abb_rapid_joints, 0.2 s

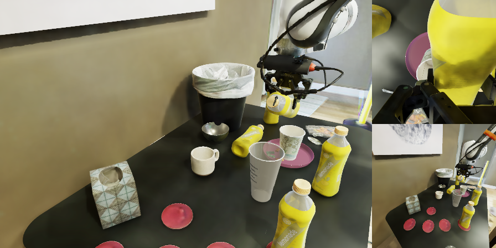R joints -2 1 -17 -139 -7 143 74, 469 -173 247, 2 -9 -100, 100 4 1, 61. Camera 219 573 564, 61 -65 -46, -75 -66 -5
MoveAbsJ [-1.6,1.3,-17.2,-138.9,-7.3,142.8,74.2], vmax, fine, tool0;
g_MoveTo 60.5;

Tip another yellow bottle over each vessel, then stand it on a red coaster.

MoveAbsJ [2.2,13.2,-15.8,-124.6,-16.1,133.9,85.5], vmax, fine, tool0;
g_MoveTo 20.9;
